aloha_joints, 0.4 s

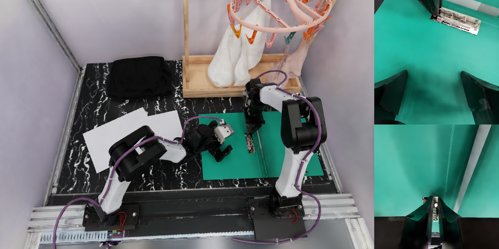R joints 6 117 77 -51 0 6, 328 -269 14, -1 0 -100, -1 -100 0, 9. L joints -56 123 59 38 11 5, 274 -143 20, 34 -83 -44, -93 -38 0, 91. Camera -104 20 899, 48 -1 -88, -4 -100 -1
[-0.973, 2.147, 1.028, 0.656, 0.190, 0.089, 0.99, 0.102, 2.048, 1.352, -0.891, 0.002, 0.104, 0.09]

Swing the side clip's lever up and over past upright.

[-0.975, 2.152, 1.029, 0.606, 0.183, 0.091, 1.00, 0.111, 1.832, 1.160, -0.727, 0.024, 0.113, 0.00]
